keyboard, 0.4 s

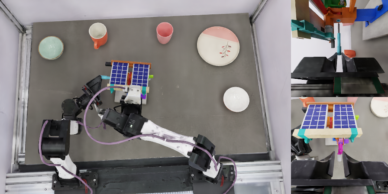R -55 1251 305, 9 60 79, 99 0 -11, 26. L -203 1299 427, 77 0 64, -1 100 1, 15. Camera 1441, 0 97 26, 100 0 0

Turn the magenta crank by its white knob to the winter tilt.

R> f5 s3 k1 q1 j1 L> x15
